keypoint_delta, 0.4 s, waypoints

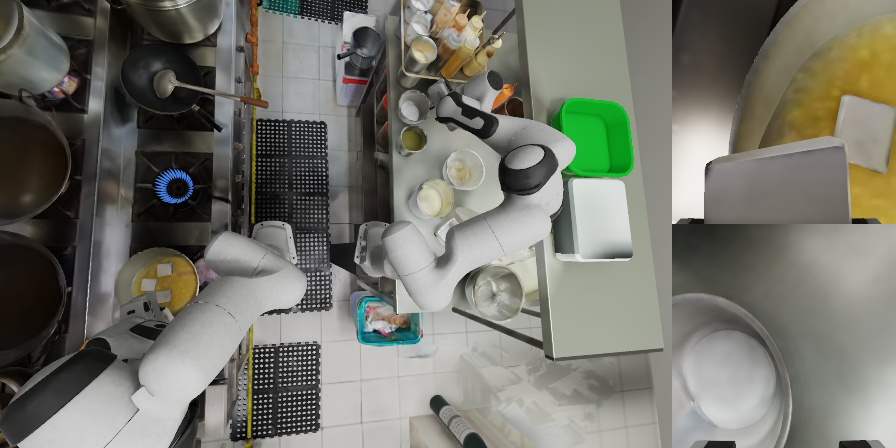R 570 908 572, -14 98 16, 63 21 -74, 40. L -465 948 -246, 0 100 1, -31 0 95, 48. Camera 1045, 15 98 9, 99 -15 0

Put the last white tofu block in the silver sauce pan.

R500500500503501497497499503 L510508589516499509482499493
